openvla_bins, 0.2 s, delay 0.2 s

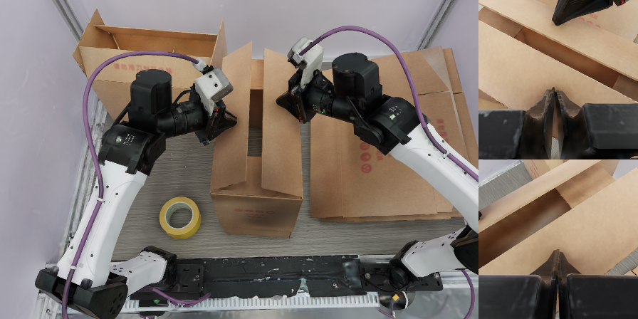R 93 -131 744, -71 -34 61, 63 -69 35, 0. L -16 -86 717, 83 -26 49, 48 78 -40, 0. Camera 963, -5 -47 -88

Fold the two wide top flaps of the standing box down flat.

125 131 134 125 130 126 0 131 131 133 126 125 129 0
